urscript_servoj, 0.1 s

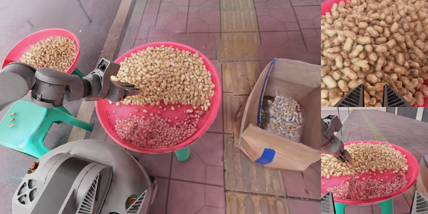R joints -143 4 9 -166 5 -25 6, 352 -261 615, 92 -1 -38, 0 -100 1, 119. L joints 16 -7 44 -53 -58 57 34, 706 -130 493, 56 -23 -79, -37 -93 0, 30. Camera 385 -423 1054, 41 25 -88, 28 -95 -14
servoj([-2.5039, 0.0618, 0.1509, -2.8996, 0.0832, -0.4342, 0.1053]) # right
rq_move(2) # right
servoj([0.2823, -0.1299, 0.7703, -0.9221, -1.0055, 0.9918, 0.5912]) # left
rq_move(191) # left

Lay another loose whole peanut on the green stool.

servoj([0.2697, -0.1384, 0.7855, -0.8837, -0.9956, 0.9610, 0.5678]) # left
rq_move(189) # left
